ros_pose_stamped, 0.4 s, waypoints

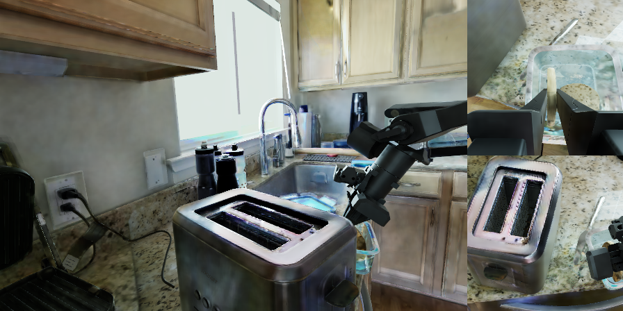R 452 -206 104, 53 15 -84, 20 -98 -5, 10. Camera 376 365 367, 52 -84 -18, -85 -52 -6
pose: {position: {x: 0.4517, y: -0.2056, z: 0.1042}, orientation: {x: -0.954, y: -0.089, z: -0.281, w: 0.051}}
gripper: {position: 0.0102}

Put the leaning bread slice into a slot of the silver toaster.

pose: {position: {x: 0.4625, y: -0.1465, z: 0.2440}, orientation: {x: -0.949, y: 0.004, z: -0.314, w: 0.010}}
gripper: {position: 0.0094}
